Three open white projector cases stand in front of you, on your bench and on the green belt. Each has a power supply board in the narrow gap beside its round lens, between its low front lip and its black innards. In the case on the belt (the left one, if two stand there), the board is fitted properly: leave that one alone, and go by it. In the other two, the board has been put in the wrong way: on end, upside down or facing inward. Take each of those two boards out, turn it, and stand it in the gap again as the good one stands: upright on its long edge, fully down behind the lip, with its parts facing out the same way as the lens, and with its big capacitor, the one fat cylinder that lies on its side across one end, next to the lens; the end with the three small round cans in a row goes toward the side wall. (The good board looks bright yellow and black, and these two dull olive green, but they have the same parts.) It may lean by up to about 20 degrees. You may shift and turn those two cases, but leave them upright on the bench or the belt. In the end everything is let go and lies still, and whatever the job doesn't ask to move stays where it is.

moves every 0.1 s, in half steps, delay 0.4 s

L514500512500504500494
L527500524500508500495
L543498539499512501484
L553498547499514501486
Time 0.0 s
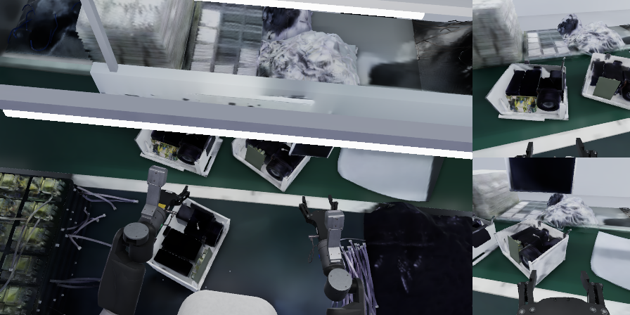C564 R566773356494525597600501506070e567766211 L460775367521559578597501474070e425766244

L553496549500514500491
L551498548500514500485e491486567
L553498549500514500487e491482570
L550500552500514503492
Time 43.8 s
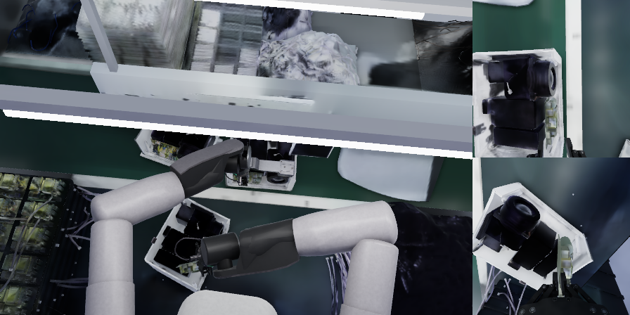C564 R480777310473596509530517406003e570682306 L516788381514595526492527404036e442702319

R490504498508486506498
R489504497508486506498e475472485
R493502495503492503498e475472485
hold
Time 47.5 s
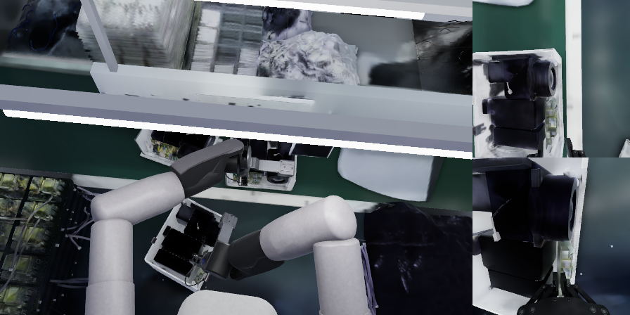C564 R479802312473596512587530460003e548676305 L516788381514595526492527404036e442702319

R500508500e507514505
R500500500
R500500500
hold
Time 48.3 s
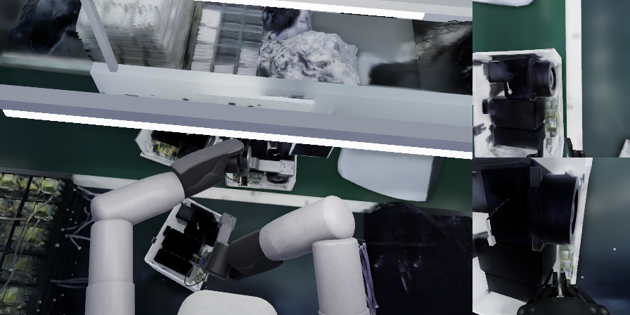C564 R479804313473595512587530460003e548679306 L516788381514595526492527404036e442702319

R501502499500500500505
R503502497500500500507
R506502497
R509494498500500500506
R509484498
R510462499
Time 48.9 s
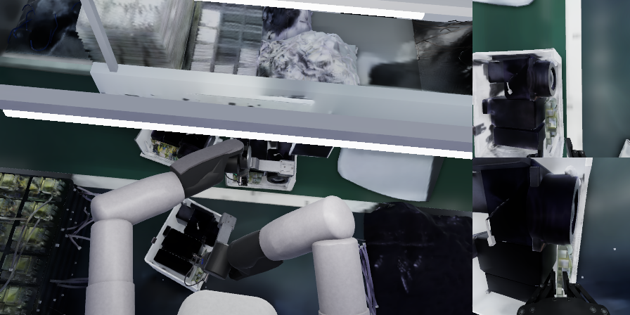C564 R479804313473595512587530460010e548679306 L516788381514595526492527404036e442702319

R510446499
R510428502
R508416500
R510428502
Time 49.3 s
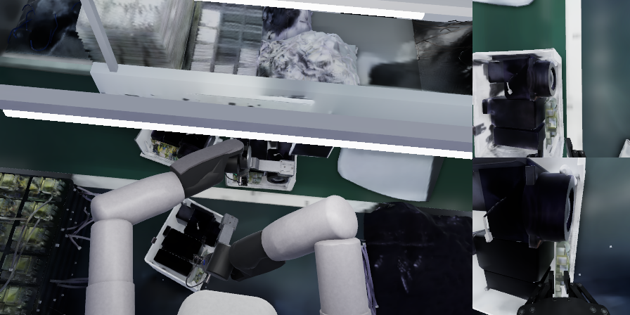C564 R480802311473596512587529460014e549676305 L516788381514595526492527404036e442702319

R511446501e516450472
R508472500e504468483
R503490506
hold
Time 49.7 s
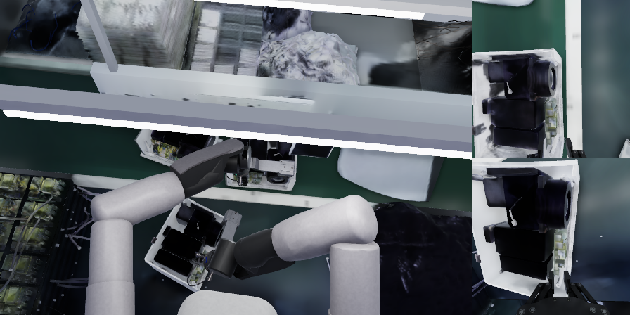C564 R482789310473596512587529460015e554667302 L516788381514595526492527404036e442702319

hold
hold
hold
hold
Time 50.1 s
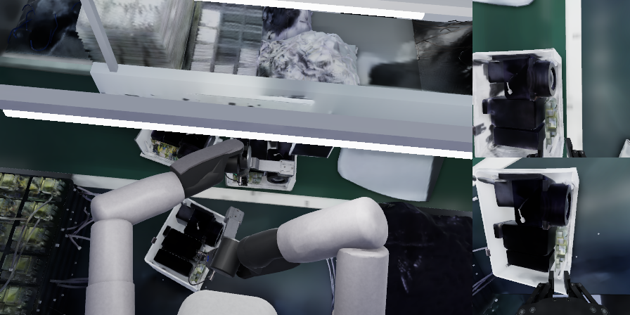C564 R483784310473595512587530460015e556662299 L516788381514595526492527404036e442702319

hold
hold
hold
hold
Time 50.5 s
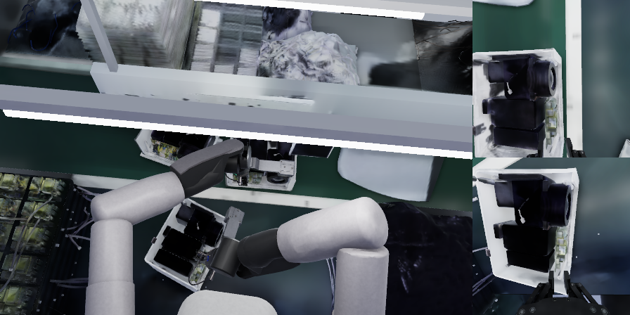C564 R483784310473595512587530460015e556662299 L516788381514595526492527404036e442702319

hold
hold
hold
hold
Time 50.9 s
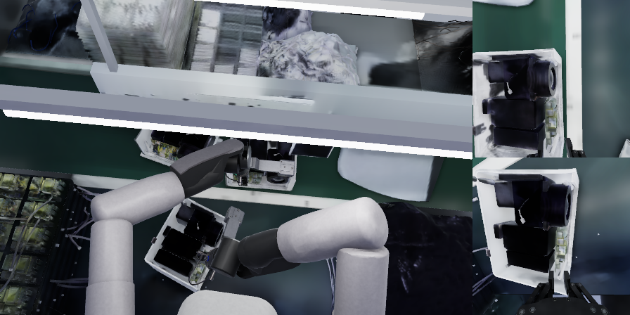C564 R483784311473595512587530460015e556662299 L516788381514595526492527404036e442702319

done
